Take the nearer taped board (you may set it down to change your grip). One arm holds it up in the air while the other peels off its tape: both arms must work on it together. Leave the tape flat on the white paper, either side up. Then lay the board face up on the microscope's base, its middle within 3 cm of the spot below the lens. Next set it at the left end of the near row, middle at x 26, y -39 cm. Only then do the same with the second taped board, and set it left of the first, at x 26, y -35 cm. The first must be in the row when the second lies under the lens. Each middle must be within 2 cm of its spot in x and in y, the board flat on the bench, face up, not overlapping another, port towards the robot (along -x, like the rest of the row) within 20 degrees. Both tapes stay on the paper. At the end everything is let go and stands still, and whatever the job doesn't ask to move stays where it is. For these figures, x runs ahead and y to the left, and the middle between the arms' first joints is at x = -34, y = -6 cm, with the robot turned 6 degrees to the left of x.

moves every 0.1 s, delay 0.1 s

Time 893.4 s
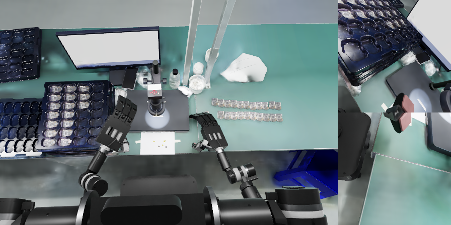C570 R545858337406521527534561572117e617794222 L445803337567570525532504405118e410786201

R498500501
R498500501
R498500502
R499500501
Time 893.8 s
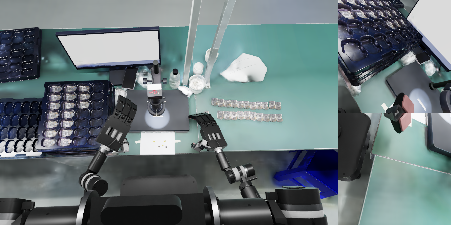C570 R544859337406521527534561572117e616794222 L445803337567570525532504405118e410786201

R499501501
R500502500
R500502500
R500502500
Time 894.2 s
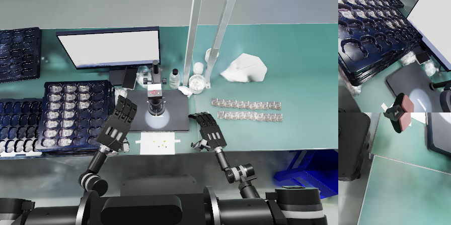C570 R544859337406521527534561572117e615794223 L445803337567570525532504405118e410786201

R500502500
R500502500
R500502501
R499502501
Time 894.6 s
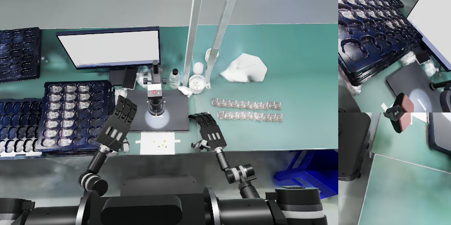C570 R544860337406521527534561572117e615794223 L445803337567570525532504405118e410786201

hold
hold
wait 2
R500501500
R500502500
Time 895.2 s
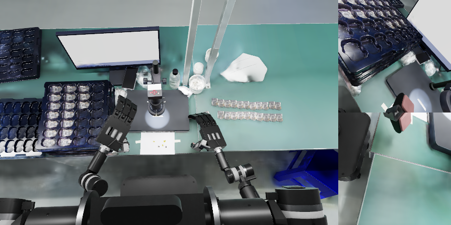C570 R544861337406521527534561572117e615794223 L445803337567570525532504405118e410786201

R501501501500501501500
R502501502500502501500
R502501503500504500500
R502500504500504500500
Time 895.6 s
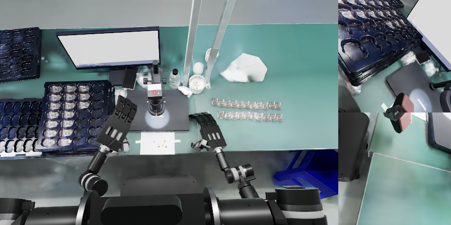C570 R544861338406520529535561571117e613794223 L445803337567570525532504405118e410786201

R501500503500504500500
R502500503500503500500
R500500502499503501500
R500501503500504500500
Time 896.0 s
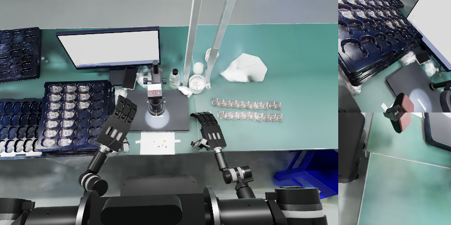C570 R545861340408520534539561569117e609794221 L445803337567570525532504405118e410786201

R500501502500504500500
R499500502499503501500
R499500502500503500500
R500501502500503500500
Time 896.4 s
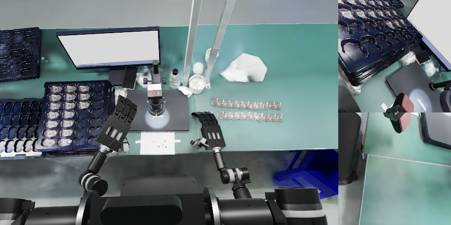C570 R545861341410520539543561567117e604794220 L445803337567570525532504405118e410786201

R500501502500503501500
hold
R500500501500502500500
hold
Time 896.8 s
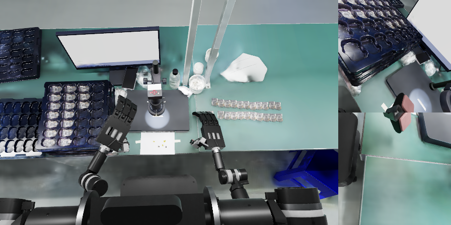C570 R545861342411520542545561566117e600794219 L445803337567570525532504405118e410786201

R500500501500503500500
R501501502500503500500
R500501502499503500500
R501500502500503500500
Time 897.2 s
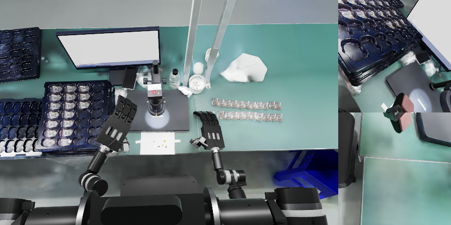C570 R545861343413520545547561564117e596794219 L445803337567570525532504405118e410786201

R500500501
hold
hold
hold
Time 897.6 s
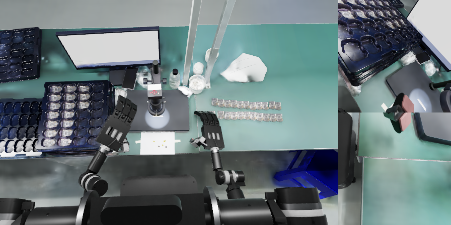C570 R545861343414520547549561563117e594793219 L445803337567570525532504405118e410786201

hold
R501500501500501500500
R502500501
R502500500499501500500
R502500500
R502500501500501500500
